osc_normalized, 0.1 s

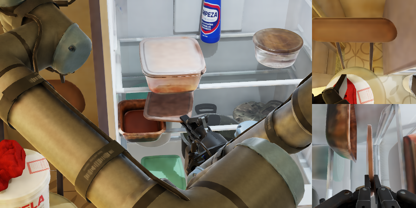R 519 -52 271, 91 42 1, -1 0 100, 7. L 369 285 512, 47 1 -88, -1 -100 -2, 88. Camera -576 120 1096, 82 -7 -57, -8 -100 0

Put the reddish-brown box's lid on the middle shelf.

[0.034, -0.143, -0.066, 0.017, 0.002, -0.164, 1.00, 0.000, 0.000, 0.000, 0.000, 0.000, 0.000, -1.00]
